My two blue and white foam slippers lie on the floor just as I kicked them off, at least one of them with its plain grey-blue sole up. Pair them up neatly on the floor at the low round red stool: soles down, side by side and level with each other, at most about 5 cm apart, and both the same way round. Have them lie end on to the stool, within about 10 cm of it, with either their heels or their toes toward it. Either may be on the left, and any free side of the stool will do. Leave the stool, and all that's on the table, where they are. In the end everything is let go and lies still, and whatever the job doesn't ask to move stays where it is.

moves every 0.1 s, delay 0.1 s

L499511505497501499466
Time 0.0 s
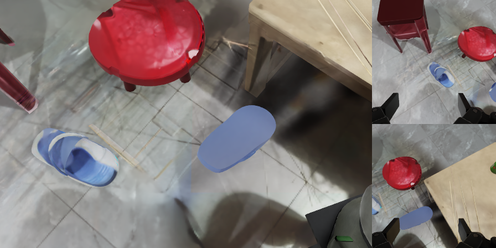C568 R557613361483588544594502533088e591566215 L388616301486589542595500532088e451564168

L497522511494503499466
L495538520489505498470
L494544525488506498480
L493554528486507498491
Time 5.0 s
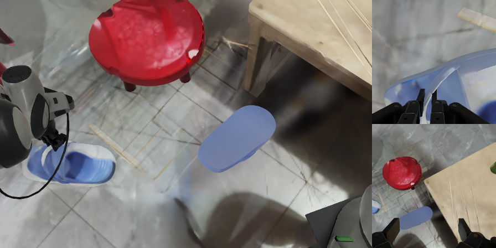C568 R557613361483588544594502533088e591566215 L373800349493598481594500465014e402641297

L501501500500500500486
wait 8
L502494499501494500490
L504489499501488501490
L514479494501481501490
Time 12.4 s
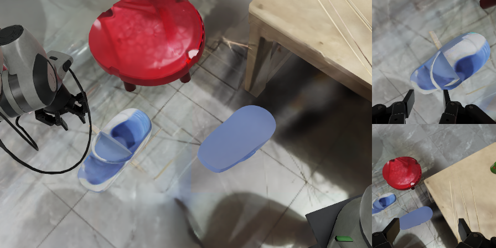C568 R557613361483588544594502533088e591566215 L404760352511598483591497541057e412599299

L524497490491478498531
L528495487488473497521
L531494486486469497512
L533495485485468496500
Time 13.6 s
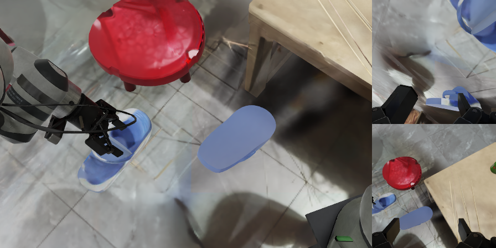C568 R557613361483588544594502533088e591566215 L443757336562573473488544589088e410602300

L532500492483470494500
L532501492482470493500
L531502493482470493500
L531504494482471493500
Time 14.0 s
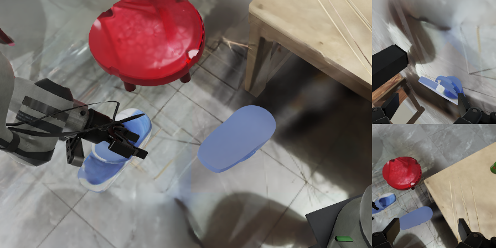C568 R557613361483588544594502533088e591566215 L457757332578561486458567561088e406606299

L530504495482471493500
L530505496481471493500
L529507496481471493500
L527509497481471493500
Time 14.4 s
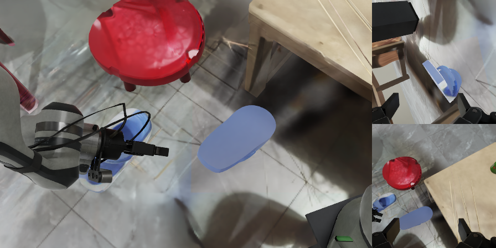C568 R557613361483588544594502533088e591566215 L469759330586551506449584517088e401612298

L525509499482471493500
L520509501484476494500
L515509501487480495500
L509508504489484496500
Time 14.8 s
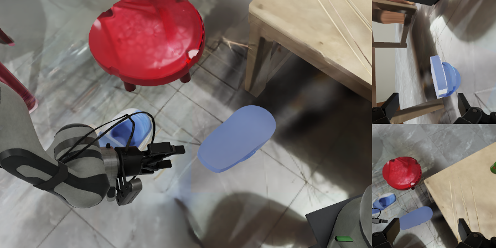C568 R557613361483588544594502533088e591566215 L478763329585547525457588478088e396619297

L507506503491486497500
L503503502496493498500
hold
hold
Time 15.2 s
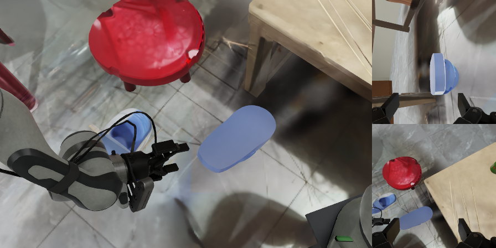C568 R557613361483588544594502533088e591566215 L479765330582547532463587467088e395622297

hold
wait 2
L508507500
L516515501
L528525505500501501500
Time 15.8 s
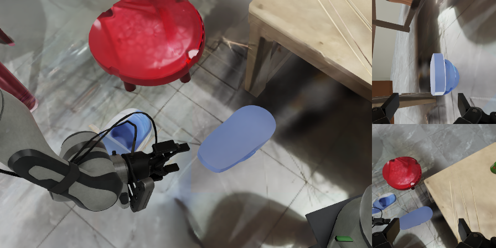C568 R557613361483588544594502533088e591566215 L481766330583546532464587467088e396624297

L534530508
L535527511
L531523511e535521507
L521516511e530513506
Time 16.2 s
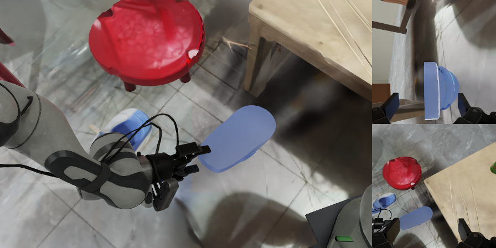C568 R557613361483588544594502533088e591566215 L494776332583547531463587468088e405635299

L518512509
L509507505500500500460
L501503502500500500460
L497499500500500500460e508494503
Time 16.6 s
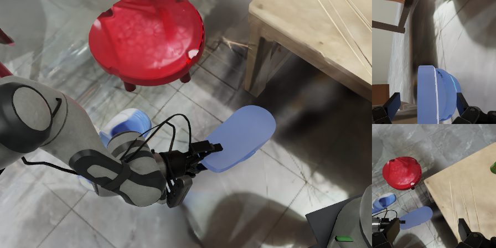C568 R557613361483588544594502533088e591566215 L500781335583547531463587468074e414639300

L500497500500500500460e512491504
L502497500500500500460
L502496500499500500460
L498490501500500500460
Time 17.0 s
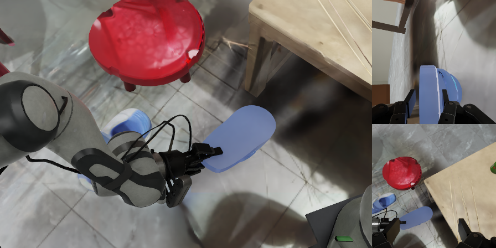C568 R557613361483588544594502533088e591566215 L501780335583547530463587468039e416637301

L498483500500500500466e503480504
L500479500500500500476e504476505
L501480499500500501483
L501485500500500500483
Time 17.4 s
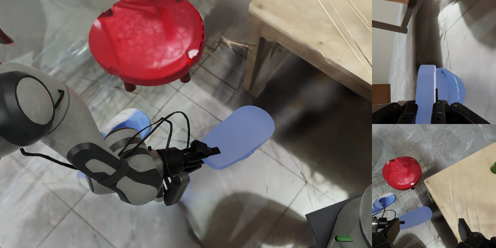C568 R557613361483588544594502533088e591566215 L500774335583547530463587467017e416631302

L499489500500500500483
L499495500
L501497500
L502498501
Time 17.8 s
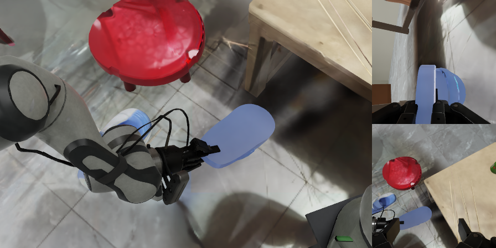C568 R557613361483588544594502533088e591566215 L500770335583547530463587467017e416627303

hold
hold
hold
hold
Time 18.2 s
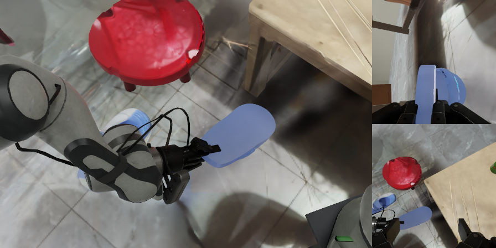C568 R557613361483588544594502533088e591566215 L500770335583547530463587467017e416627303

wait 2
L489498499505502502490
L478496499510505505490
L464492499515508506490
L460489498517509506490
L452488496520511508490
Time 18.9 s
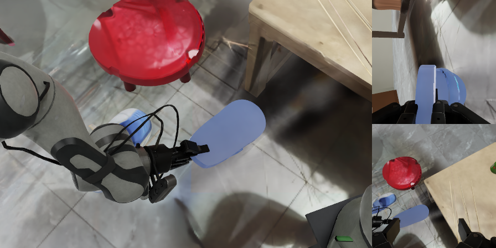C568 R557613361483588544594502533088e591566215 L490768335582548530454588486017e413622302

L447488495523512510490
L444486497524512511490
L444486496524512511490
L444486495524512512490
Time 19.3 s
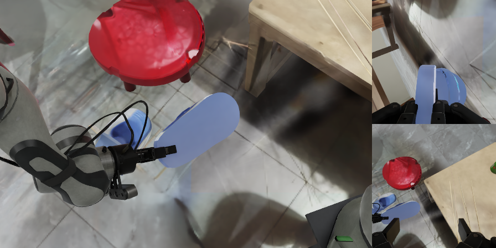C568 R557613361483588544594502533088e591566215 L468763334580550533441577525017e405614300

L444486495524511512490
L444486495524510513490
L444487495524510514490
L444488496524510515490
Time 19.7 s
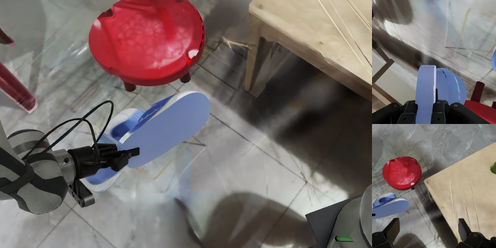C568 R557613361483588544594502533088e591566215 L440758333575553540435545562017e396605296

L444489497523510515490
L444491497522509516490
L443492498522508518490
L443493500521506519490
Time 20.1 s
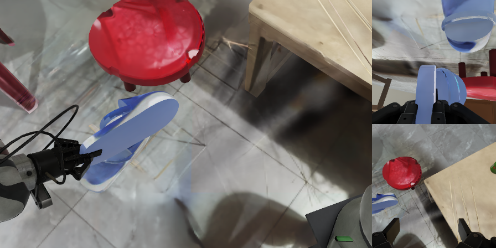C568 R557613361483588544594502533088e591566215 L416754332567556548440504580017e389600291

L443494502520505520490
L443496506520505521490
L444497509520504522490e482499487
L446500516520503524490e484503489
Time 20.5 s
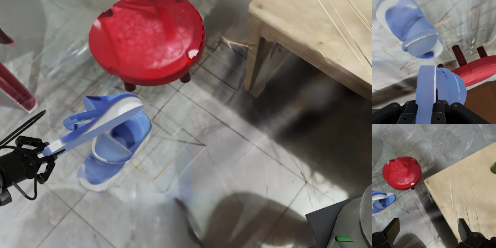C568 R557613361483588544594502533088e591566215 L395752334555559559450467580017e384597287

L447503519519502525490
L456510528516502527490
L463517534514503529490
L476523540513502530490
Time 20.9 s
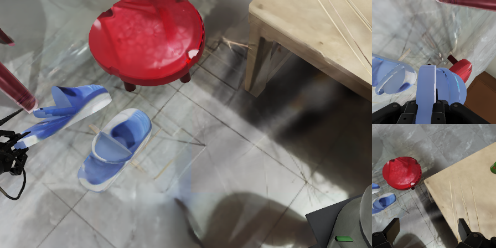C568 R557613361483588544594502533088e591566215 L374753343536558573474432568017e380600285

L484527543513502530490
L499536531510501524490
L508541520507501517490
L512540509503501508490
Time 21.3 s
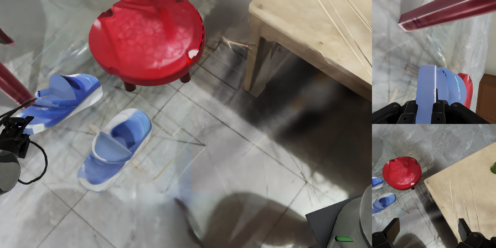C568 R557613361483588544594502533088e591566215 L371765358517556581506417556017e384613290

L509535507
L503527499500500500532
L499523492501499500531
L496521486501499500540
